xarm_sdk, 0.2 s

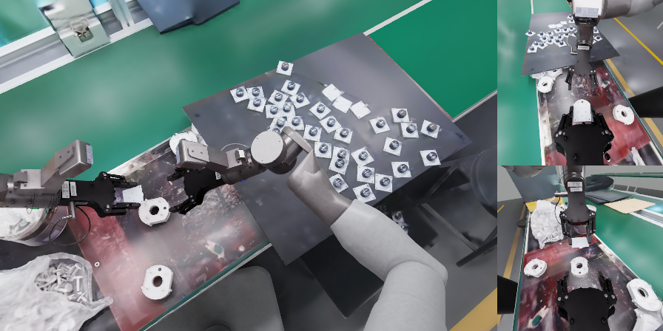R 373 -17 88, 1 87 -49, 100 -6 -7, 70. L 372 64 134, -1 -75 -67, -100 -6 8, 41. Camera 126 -125 785, 37 -10 -93, -23 -97 1
right.set_servo_cartesian([372.9, -16.8, 87.7, -171.6, -60.3, 79.5])
right.set_gripper_position(842)
left.set_servo_cartesian([371.9, 64.1, 133.7, 173.5, -48.0, -81.8])
left.set_gripper_position(497)

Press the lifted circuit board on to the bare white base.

right.set_servo_cartesian([370.0, -13.8, 81.2, -175.1, -58.6, 83.6])
right.set_gripper_position(845)
left.set_servo_cartesian([367.5, 65.4, 129.3, 176.0, -46.0, -85.1])
left.set_gripper_position(0)
